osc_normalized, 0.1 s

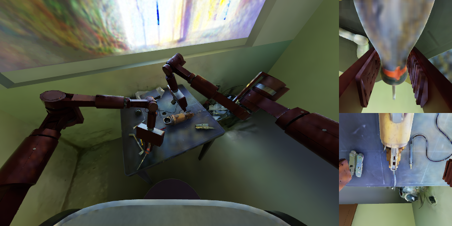R 642 -74 184, 16 -30 -94, 91 40 3, 92. L 377 147 56, -37 18 -91, -37 -93 -4, 26. Base. Camera 141 -1 663, 67 2 -74, 0 -100 -2

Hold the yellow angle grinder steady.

[0.000, 0.000, 0.000, 0.000, 0.000, 0.000, -1.00, -0.006, -0.004, -0.019, -0.014, -0.003, -0.030, 1.00, 0.000, 0.000, 0.000]
